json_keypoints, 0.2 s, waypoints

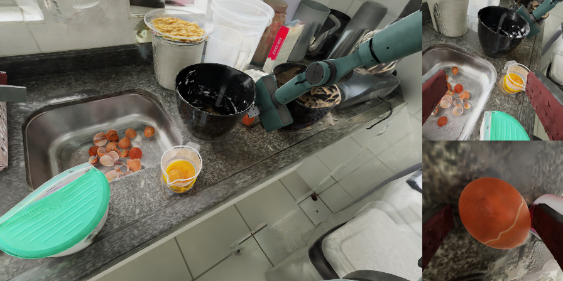R 664 -429 30, 43 3 -90, 90 11 43, 58. L 584 99 299, 31 -82 -48, -86 -46 22, 56. Base. Head -26 55. Camera 301 -23 493, 51 -38 -77, -41 -90 18
{"right": {"points": [612.5, -432.5, 138.7, 628.6, -433.5, 13.6, 698.6, -424.9, 46.8]}, "left": {"points": [547.0, 196.8, 356.8, 551.1, 81.3, 307.1, 616.7, 115.9, 290.2]}, "base": [0.0, 0.0, 0.000], "head": [-0.450, 0.952]}

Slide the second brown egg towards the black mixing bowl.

{"right": {"points": [614.6, -432.5, 139.8, 631.8, -433.4, 14.9, 700.7, -424.9, 48.1]}, "left": {"points": [546.9, 196.9, 356.9, 551.2, 81.5, 307.0, 616.6, 116.1, 290.1]}, "head": [-0.451, 0.952]}
